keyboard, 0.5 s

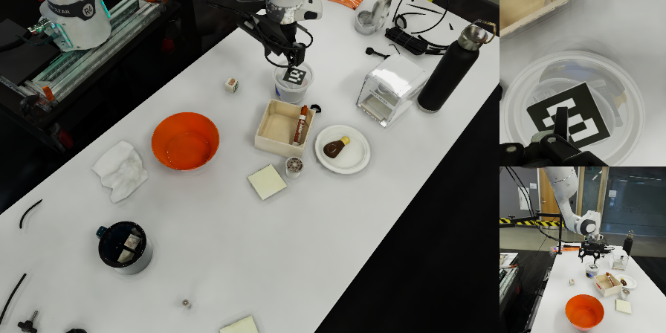R 88 788 732, 1 100 -1, -71 1 70, 80. Camera 903, 1 89 46, 100 -1 0

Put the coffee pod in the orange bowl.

> d17 f12 s140 q7 x8
